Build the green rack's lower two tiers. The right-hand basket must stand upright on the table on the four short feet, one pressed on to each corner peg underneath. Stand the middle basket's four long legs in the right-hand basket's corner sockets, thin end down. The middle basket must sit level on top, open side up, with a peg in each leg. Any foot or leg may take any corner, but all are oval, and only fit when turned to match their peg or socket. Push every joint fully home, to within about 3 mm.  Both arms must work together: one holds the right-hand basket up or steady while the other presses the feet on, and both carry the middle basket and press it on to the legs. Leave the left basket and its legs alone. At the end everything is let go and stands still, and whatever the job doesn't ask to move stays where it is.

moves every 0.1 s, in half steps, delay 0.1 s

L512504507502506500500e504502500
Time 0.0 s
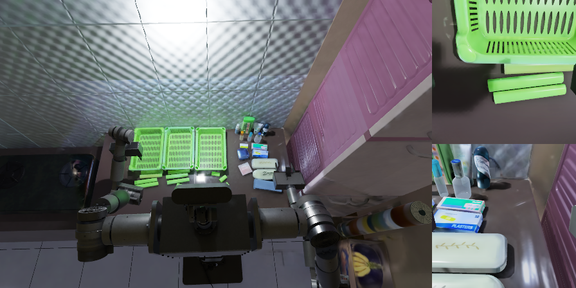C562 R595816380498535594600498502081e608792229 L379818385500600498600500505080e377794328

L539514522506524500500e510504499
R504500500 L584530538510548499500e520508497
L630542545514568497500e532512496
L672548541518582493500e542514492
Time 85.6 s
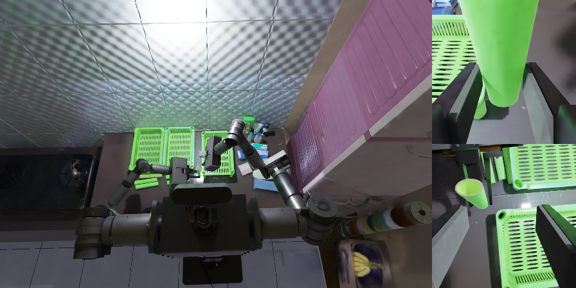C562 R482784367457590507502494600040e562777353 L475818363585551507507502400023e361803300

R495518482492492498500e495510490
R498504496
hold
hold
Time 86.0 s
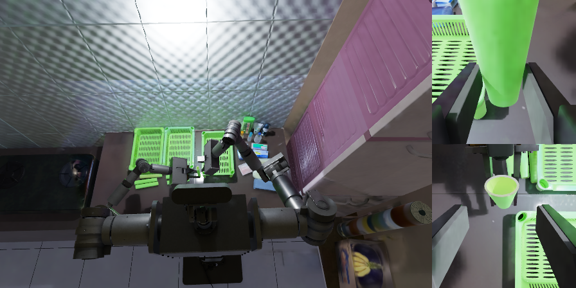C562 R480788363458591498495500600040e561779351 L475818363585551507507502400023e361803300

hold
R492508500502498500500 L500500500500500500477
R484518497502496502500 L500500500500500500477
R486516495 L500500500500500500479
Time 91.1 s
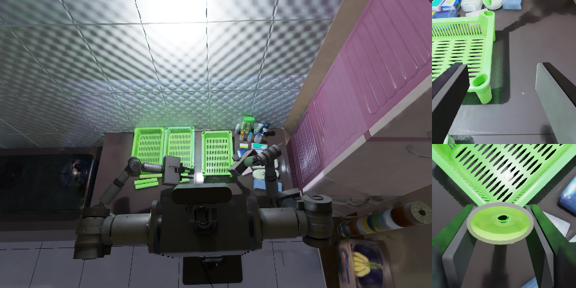C562 R524805374469590531568499573026e577804321 L467813362585552507502510401039e352799300

R500506500 L500500502568540505500
R500506500 L498502500568542505500
R500506498500502500490 L498502498568542507500
R500506498 L498502500570542507500
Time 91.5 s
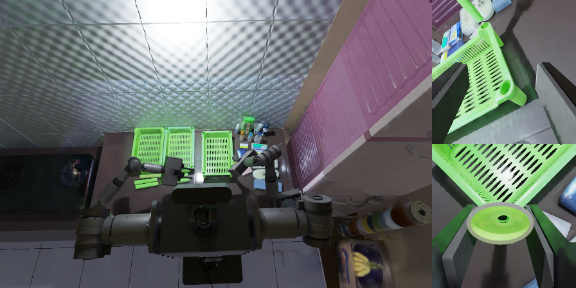C562 R524806374469590531568499573026e577804320 L467812362585551507473556422039e349798301

R500504498e516500505 L498500500570542505500
R500504500e516500507 L498500500570542505500
R502506502 L498502500568542507500
R500506500 L500502502568542507500
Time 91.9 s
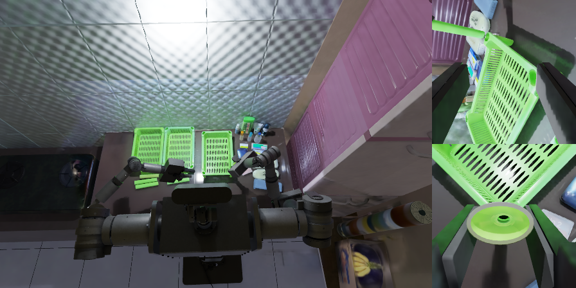C562 R524808373469590531569499573026e579805320 L467812362585551507452584476039e346795303

R500506498 L500500502570542505500
R500504500498502502490 L498500500570542505500
R500504500 L498502498570542507500e481484513
R500506500 L498502500554532505500e485484513
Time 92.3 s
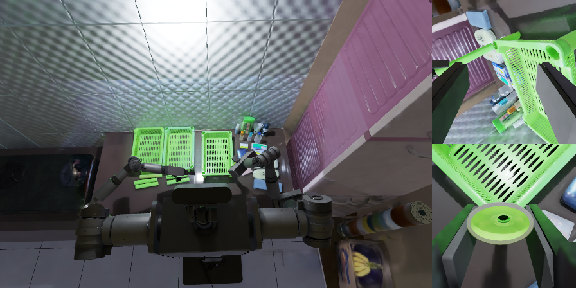C562 R523808373468590531569499572026e580805319 L467812362586551508450577539039e344793305

R498506500e514500503 L498502500536524504500
Re512500505 L498502500518512503500
R502502498
hold
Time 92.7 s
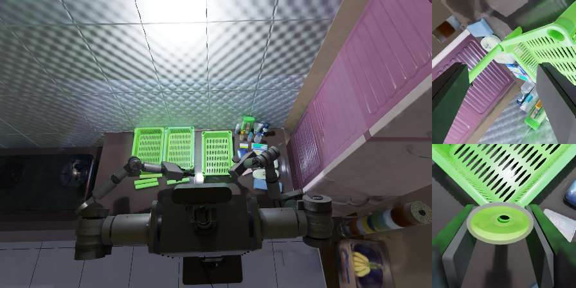C562 R523809373468590530569500572026e581805319 L467812362586551507456564563039e342791307

hold
R500500504502500500490
R498500506504498500490
hold
hold
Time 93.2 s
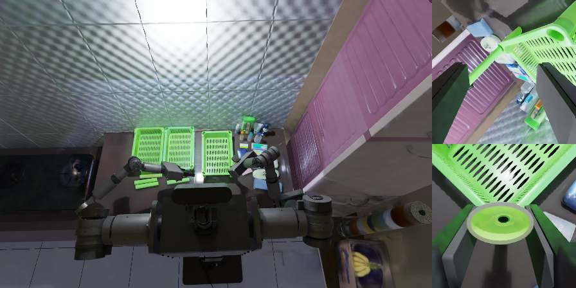C562 R523809374468589531569499572026e581805319 L467812362585551507456564563039e342791307

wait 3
R500502498
R498504496
R498504498
hold
R502504500
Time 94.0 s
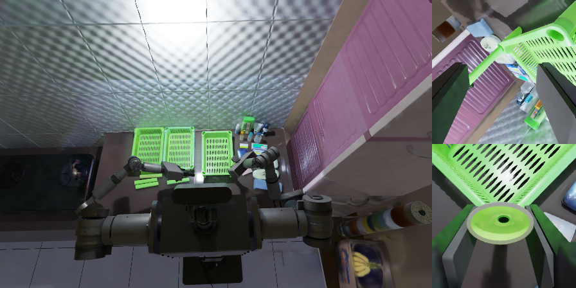C562 R523810374468589532569499573026e581805318 L467812362585551507456564563039e342791307

hold
R500504500
R500506500
R500508500
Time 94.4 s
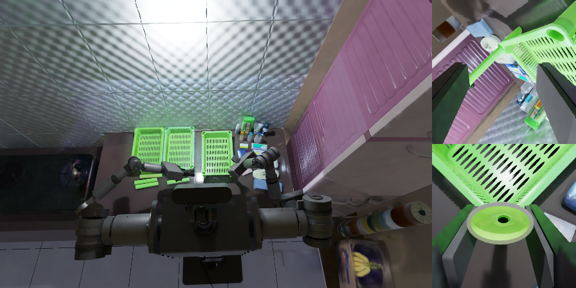C562 R523810374468589532569499573026e582806318 L467812362585551507456564563039e342791307

R500508500
R500506500
R500504498e510498504
R500506500e510498504
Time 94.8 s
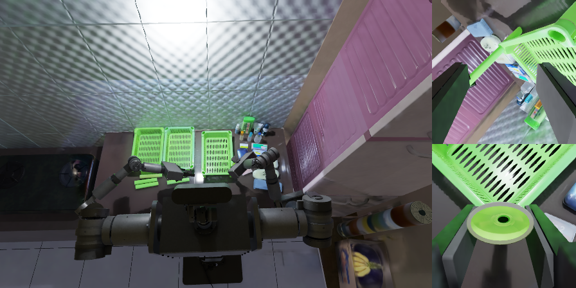C562 R523811374468589532569499573026e582806317 L467812362585551507456564563039e342791307

R502504502
hold
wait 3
R500504500
R500506500502500498490
